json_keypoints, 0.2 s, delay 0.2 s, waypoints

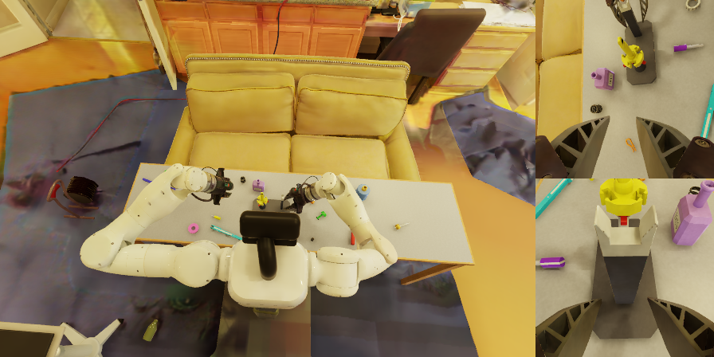R 384 -70 269, 0 64 -77, 100 0 0, 44. L 351 185 458, 31 -36 -88, -93 6 -35, 27. Camera -164 -8 1500, 49 3 -87, 6 -100 0
{"right": {"points": [383.7, -147.1, 361.4, 351.9, -69.8, 269.5, 415.8, -70.1, 269.3]}, "left": {"points": [314.2, 228.9, 563.9, 328.9, 186.9, 450.0, 372.8, 183.9, 466.4]}}

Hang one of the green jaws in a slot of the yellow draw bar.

{"right": {"points": [383.0, -146.2, 361.1, 350.6, -68.9, 269.4, 414.7, -69.0, 269.1]}, "left": {"points": [308.6, 253.4, 548.0, 324.2, 200.6, 438.7, 369.2, 210.9, 450.5]}}
